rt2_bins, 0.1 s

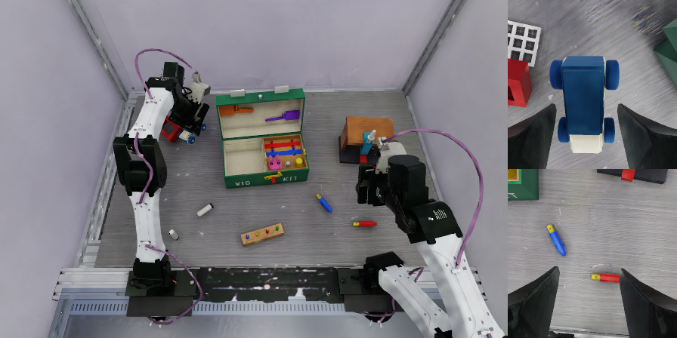R 208 -273 215, 76 7 -64, 9 -100 0, 59. L 491 252 114, 31 -22 -92, -53 -85 3, 60. Camera -159 17 955, 50 2 -87, 0 -100 -2

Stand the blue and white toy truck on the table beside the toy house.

0 128 128 128 128 128 128 83 125 129 116 130 132 128 200
